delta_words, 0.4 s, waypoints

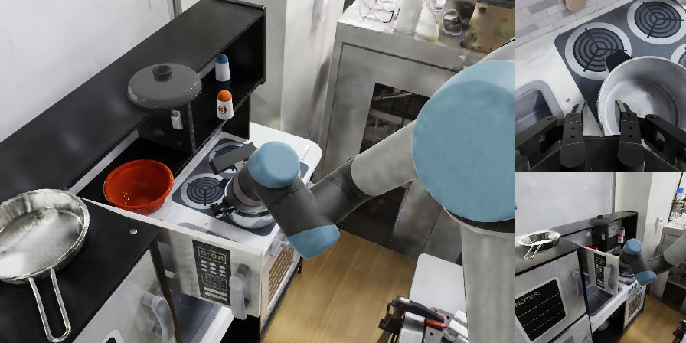R -56 722 637, -30 85 44, 83 0 56, 34. Camera 772, 0 70 72, 100 0 0

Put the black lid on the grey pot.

R right 36 up 156 near 42 tipnear 3 ccw 10 tipright 3 open 1
